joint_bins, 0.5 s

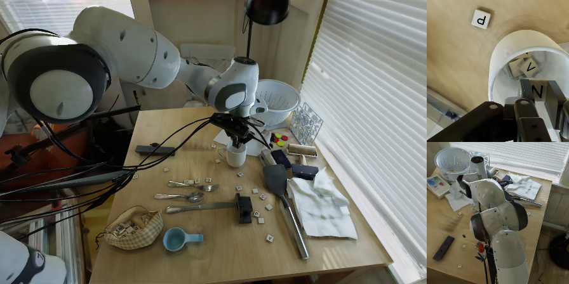R joints 11 44 -3 -83 4 129 -16, 717 120 122, 1 4 -100, -40 92 3, 17. Camera 342 -361 697, 36 64 -68, 87 -50 -2

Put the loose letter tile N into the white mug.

129 132 128 134 128 126 130 0
